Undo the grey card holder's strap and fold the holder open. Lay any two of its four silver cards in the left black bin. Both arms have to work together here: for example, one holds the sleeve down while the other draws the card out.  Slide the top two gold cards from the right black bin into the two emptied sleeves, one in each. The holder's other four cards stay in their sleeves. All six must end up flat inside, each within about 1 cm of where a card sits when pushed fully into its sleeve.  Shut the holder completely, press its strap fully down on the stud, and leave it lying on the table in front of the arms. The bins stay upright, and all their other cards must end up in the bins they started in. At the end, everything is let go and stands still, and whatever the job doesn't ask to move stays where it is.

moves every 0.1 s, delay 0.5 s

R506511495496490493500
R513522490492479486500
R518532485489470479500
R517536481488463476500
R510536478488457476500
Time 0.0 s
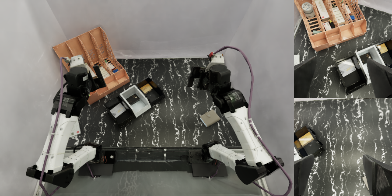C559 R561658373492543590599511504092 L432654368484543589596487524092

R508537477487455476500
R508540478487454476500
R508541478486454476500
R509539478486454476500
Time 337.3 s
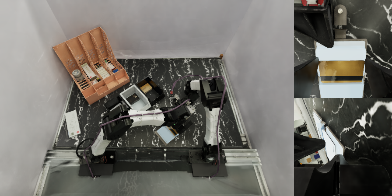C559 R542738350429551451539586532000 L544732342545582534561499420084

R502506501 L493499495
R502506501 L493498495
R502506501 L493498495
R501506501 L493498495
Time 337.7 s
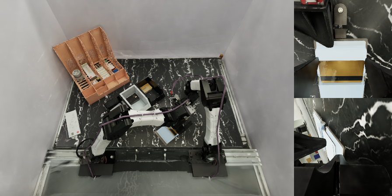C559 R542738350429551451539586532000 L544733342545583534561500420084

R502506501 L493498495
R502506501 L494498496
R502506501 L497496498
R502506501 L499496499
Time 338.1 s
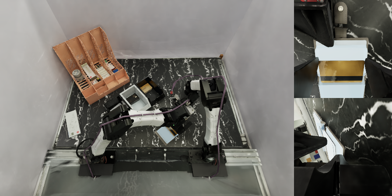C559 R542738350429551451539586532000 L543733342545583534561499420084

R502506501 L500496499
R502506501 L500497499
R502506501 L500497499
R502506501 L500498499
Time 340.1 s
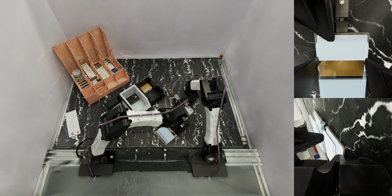C559 R542738350429551451539586532000 L541733341544583533561499421084

R501505501 L494503496
R501505501 L494503496
R501505501 L495503497
R501505501 L495504498502500499500
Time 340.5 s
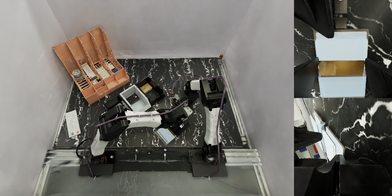C559 R542738350429551451539586532000 L540732339545583533560499420084

R501505501 L494504497
R501505501 L494504497502499499500
R501505501 L495503499
R501505501 L497503501
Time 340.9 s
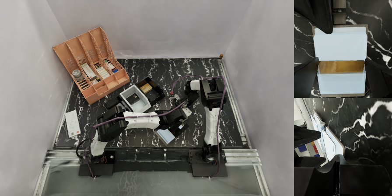C559 R542738350429551451539586532000 L539732338546582533561498420084

R501505501 L497503503
R501505501 L498503503
R501505501 L498503503
R501505501 L498503503
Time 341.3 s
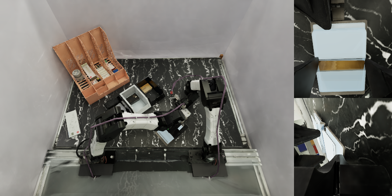C559 R542738350429550450539586532000 L538733336547582533560497420084

R501505501 L498503502
R501505501 L498503502
R501505501 L498503502
R501505501 L499502502
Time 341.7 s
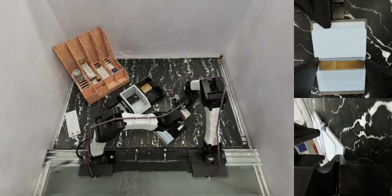C559 R542738350429550450539586532000 L537733336547581533560497420084

R501505501 L499502502
R501505501 L499502500
R501505501
R501505501
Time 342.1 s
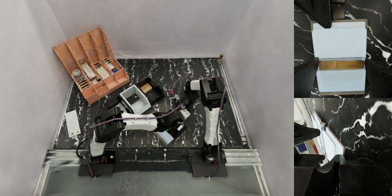C559 R542738350429550450539586532000 L537733336548581535561498421084

R501505501 L500502499
R501505501
R501505501
R501505501
R501505501
R501505501
R501505501
R501505501 L502501502
R501505501 L505501504
R501505501 L508501506
R501505501 L511501507
R501505501 L513501508499501501500
R501505501 L511501509
R501505501 L509502509498501503500
R501505501 L508503509498501503500
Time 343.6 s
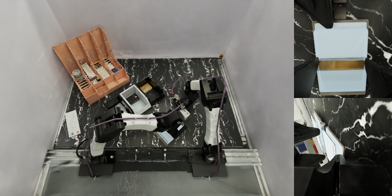C559 R542738350429550450539586532000 L538733337548581535561498421084

R501505501 L508503509498501503500
R501505501 L507504508498502503500
R501505501 L506504507498502503500
R501505501 L506504507498502503500
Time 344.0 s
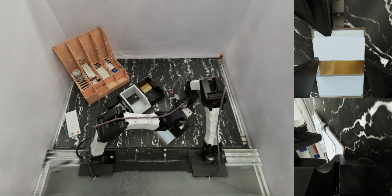C559 R542738350429550450539586532000 L541732339548580536562498421084

R501505501 L504504505498502503500
R501505501 L502503503498502503500
R501505501 L500503502498502503500
R501505501 L500503502499501503500
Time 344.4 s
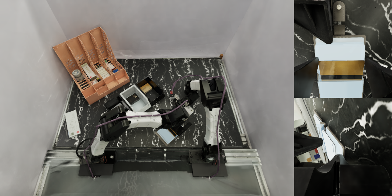C559 R542738350429550450539586532000 L543731341547581536562498422084

R501505501 L501503502
R501505501 L501503503
R501505501 L502504502
R501505501 L501504502
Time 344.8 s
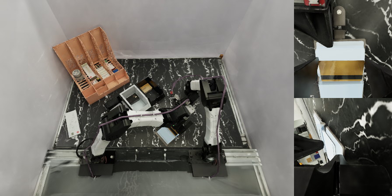C559 R542738350429550450539586532000 L544731342547581535562498421084

R501505501 L501504502
R501505501 L499503501
R501505501
R501505501
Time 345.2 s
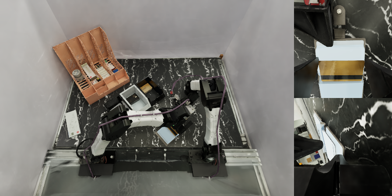C559 R542738350429550450539586532000 L544731342546581535562499421084

R501505501
R501505501
R501505501
R501505501
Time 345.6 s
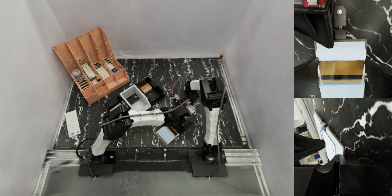C559 R542738350429550450539586532000 L544732342545583534561499421084

R501505501
R501505501
R501505501
R501505501
R501505501
R501505501 L501500500499500501500
R501505501 L501499500498500502500
R501505501 L501500500497500503500
R501505501 L498502499496500504500
R501505501 L495504498496500505500
R501505501 L493505497497500505500
R501505501 L493505497497500504500
R501505501 L494504497498500503500
